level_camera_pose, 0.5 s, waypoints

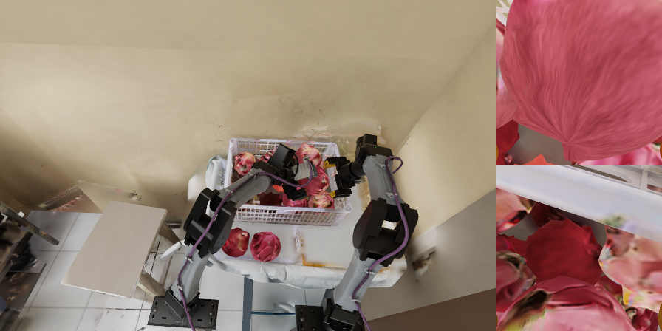R 325 726 513, -32 90 30, 13 36 -92, 92. L 216 731 511, 71 65 27, 19 20 -96, 93. Camera 885, 2 78 62, 100 -2 0
R581682378468590530513536408092 L554683378571565527519520404093

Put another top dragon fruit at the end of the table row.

R577682379466588532511538408093 L557685377571566526517520404093
